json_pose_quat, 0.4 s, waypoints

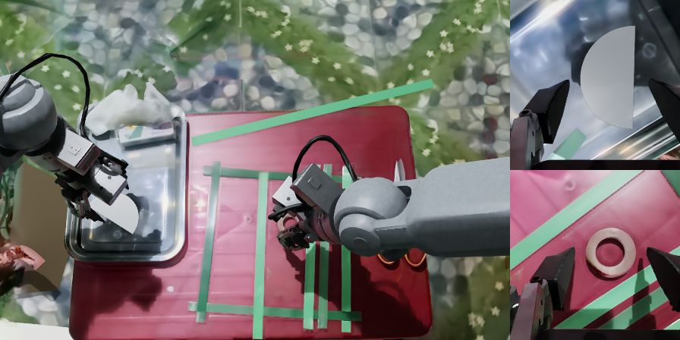R 374 -89 25, 24 28 -93, 77 -64 0, 63. L 413 221 30, -15 -23 -96, -84 54 0, 70. Camera 96 -20 1033, 35 -1 -94, -2 -100 0
{"right": {"position": [0.374, -0.089, 0.025], "rotation": [0.079, -0.890, -0.415, -0.171], "gripper": 0.063}, "left": {"position": [0.413, 0.221, 0.030], "rotation": [0.124, 0.473, -0.870, 0.068], "gripper": 0.070}}

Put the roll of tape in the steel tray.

{"right": {"position": [0.374, -0.090, 0.015], "rotation": [0.078, -0.890, -0.415, -0.170]}, "left": {"position": [0.415, 0.221, 0.017], "rotation": [0.124, 0.470, -0.871, 0.068]}}
